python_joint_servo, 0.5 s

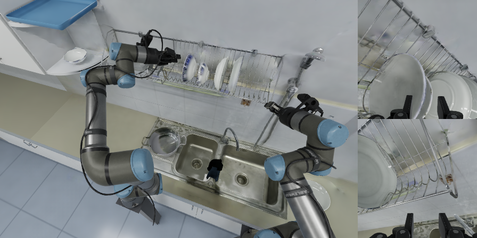R joints -56 -65 -103 -45 89 44, 480 -222 750, 71 43 -55, 6 -82 -57, 34. L joints -62 -82 -80 -78 27 -3, 584 269 835, 63 -68 -38, -14 -58 80, 34. Camera -154 -45 1400, 54 24 -80, 35 -93 -4
right.servo_j([-0.980, -1.137, -1.805, -0.793, 1.559, 0.770])
right.gripper.move(0.034)
left.servo_j([-1.076, -1.436, -1.404, -1.369, 0.475, -0.046])
left.gripper.move(0.034)

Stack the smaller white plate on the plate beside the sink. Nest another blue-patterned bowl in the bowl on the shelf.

right.servo_j([-0.918, -1.365, -1.519, -0.669, 1.657, 0.873])
left.servo_j([-1.111, -1.466, -1.392, -1.295, 0.492, -0.109])
